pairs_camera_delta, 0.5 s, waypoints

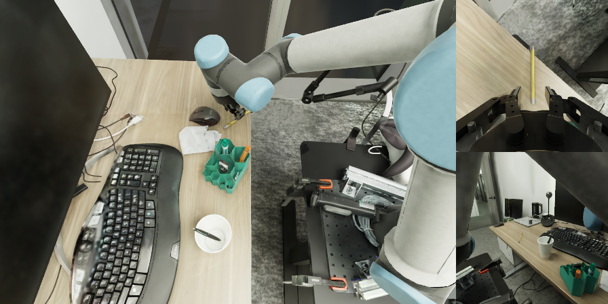R 15 -133 810, 18 31 93, 64 68 -35, 42. Camera 727, 0 -46 -89

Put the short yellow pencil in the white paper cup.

position x=+1 y=+20 z=+42 rotation rx=+0.2 ry=+0.0 rz=+0.0 grip=+1
